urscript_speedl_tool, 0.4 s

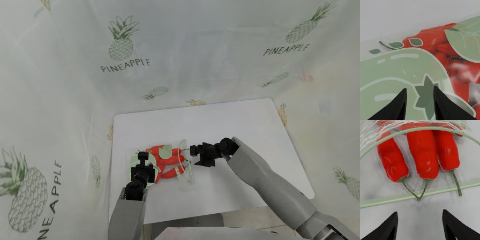R 82 856 244, -58 81 0, 0 -1 100, 51. L -154 858 211, 4 75 66, 100 1 -7, 31. Base. Camera 940, 0 88 47, 100 0 0

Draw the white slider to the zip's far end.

speedl(in_tool([-0.044, -0.190, -0.040, 0.29, 0.54, -0.25]), a=5) # right
rq_move(106) # right
speedl(in_tool([0.000, 0.000, 0.001, 0.00, 0.00, 0.00]), a=5) # left
rq_move(168) # left
set_base([0.000, 0.000, 0.000])
